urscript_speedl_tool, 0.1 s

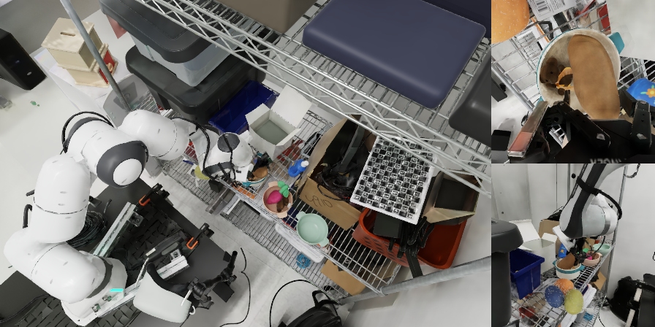R 33 1183 555, 31 94 14, 84 -34 42, 75. Camera 1251, -2 89 45, 100 2 0

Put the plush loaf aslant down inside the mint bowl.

speedl(in_tool([-0.002, 0.002, -0.004, 0.00, 0.00, 0.00]), a=5)
rq_move(41)
